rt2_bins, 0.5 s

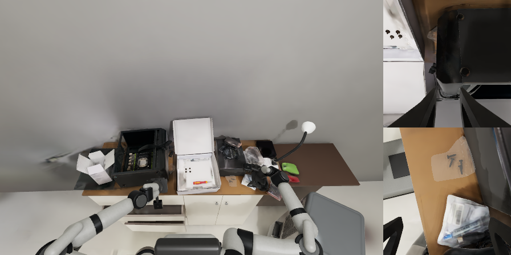R 414 -341 111, 10 46 -88, 97 -22 0, 90. L 339 177 224, 64 6 -76, -9 100 0, 24. Camera -73 -32 1127, 66 4 -75, 2 -100 -3

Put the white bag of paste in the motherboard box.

0 148 121 83 128 127 128 0 128 128 128 128 128 128 187
